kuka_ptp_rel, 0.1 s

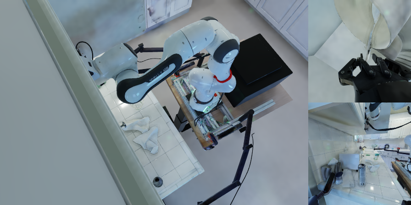R joints 50 -10 -52 -111 24 179 -73, 719 -101 634, 96 0 -29, -19 76 -62, 43. Camera 523 327 1351, -17 -33 -93, -89 46 0

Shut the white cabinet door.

PTP_REL {A1 -3.32, A2 -1.22, A3 3.13, A4 -1.33, A5 -2.36, A6 -0.01, A7 1.89}
GRIP(42.1)
